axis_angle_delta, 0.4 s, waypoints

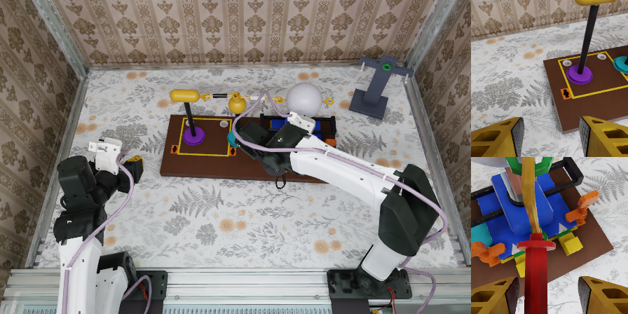R 293 -127 171, 57 -35 -74, -48 -87 4, 43. L 265 288 201, 88 -24 -42, -26 -96 0, 40. Camera -171 2 959, 50 3 -87, 0 -100 -3

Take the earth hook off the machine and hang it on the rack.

right position: 0.6 0.6 -1.0; rotation: 0.99 0.06 0.14 1.8; gripper: 4.4
left position: 0.0 0.0 0.0; rotation: 0.09 0.93 -0.37 0.1; gripper: 4.0
